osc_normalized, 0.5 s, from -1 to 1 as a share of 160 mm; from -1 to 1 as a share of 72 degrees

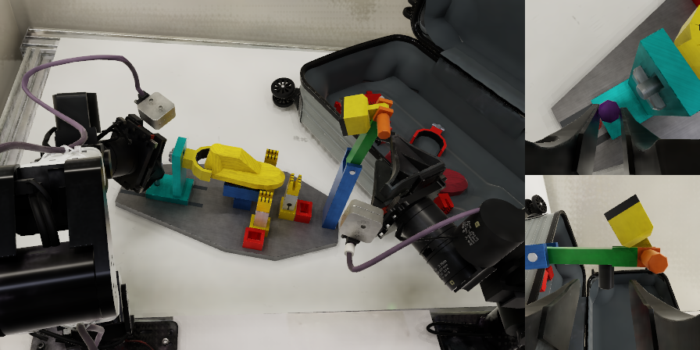R 178 -84 242, 88 48 5, -1 -9 100, 48. L 287 254 76, 64 -57 -51, -67 -74 -1, 19. Camera -252 190 710, 63 -15 -76, -8 -99 13

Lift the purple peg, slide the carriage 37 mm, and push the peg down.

[0.000, 0.000, 0.000, 0.000, 0.000, 0.000, -0.11, -0.001, -0.008, -0.002, -0.002, 0.002, -0.004, 1.00]
